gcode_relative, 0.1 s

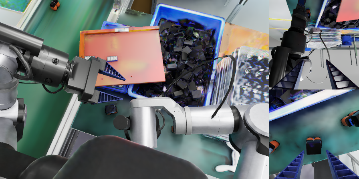R 246 -23 93, 18 -6 -98, -29 -96 0, 57. L 289 78 349, 14 -81 -57, 98 17 0, 57. Camera 143 -10 835, 30 10 -95, 30 -95 0

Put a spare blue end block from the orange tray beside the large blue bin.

T1 G91 G1 X0.6 Y-3.8 Z24.0 A0.0 B0.0 C0.0 S57.8
T2 G91 G1 X0.0 Y0.0 Z0.0 A0.0 B0.0 C0.0 S57.1
